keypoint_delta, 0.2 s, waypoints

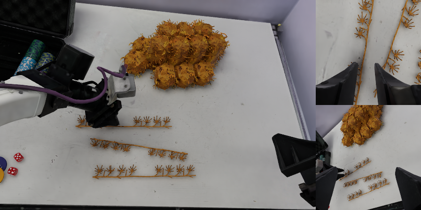R 291 407 146, 5 31 95, 77 59 -23, 91. L -27 642 308, 77 63 11, 21 -10 -97, 29. Camera 717, 11 87 48, 99 -13 0

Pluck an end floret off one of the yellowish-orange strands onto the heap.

L520531515507486488522477481
